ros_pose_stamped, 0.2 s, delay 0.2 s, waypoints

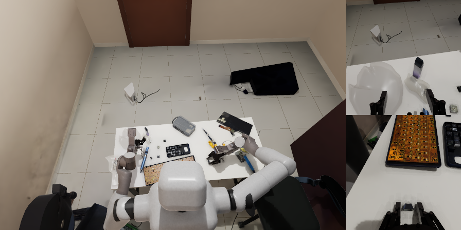R 312 -230 14, -18 73 -65, 97 24 0, 30. L 472 243 131, 82 -10 -57, -12 -99 -1, 70. Camera -116 24 1296, 54 -2 -84, -8 -100 -2
right_pose: {position: {x: 0.3117, y: -0.2300, z: 0.0137}, orientation: {x: -0.561, y: -0.716, z: -0.255, w: 0.328}}
right_gripper: {position: 0.0297}
left_pose: {position: {x: 0.4722, y: 0.2426, z: 0.1313}, orientation: {x: 0.884, y: -0.058, z: 0.464, w: 0.024}}
left_gripper: {position: 0.0702}

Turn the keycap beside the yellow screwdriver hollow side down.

right_pose: {position: {x: 0.3099, y: -0.2278, z: 0.0177}, orientation: {x: -0.592, y: -0.757, z: -0.168, w: 0.218}}
right_gripper: {position: 0.0304}
